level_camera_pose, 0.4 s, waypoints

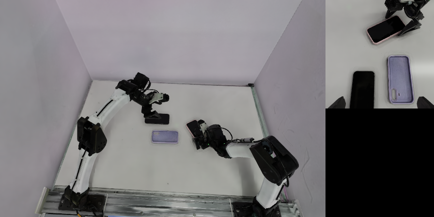R 213 977 477, -30 73 62, -89 1 -45, 94. L -23 809 545, 67 74 -3, -3 -1 -100, 88. Camera 992, 0 83 56, 100 0 0
R553744369470573562411501455094 L494702386567574497497499400088

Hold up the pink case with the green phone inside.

R554744369468572562411500455095 L494702386567574497497499400090
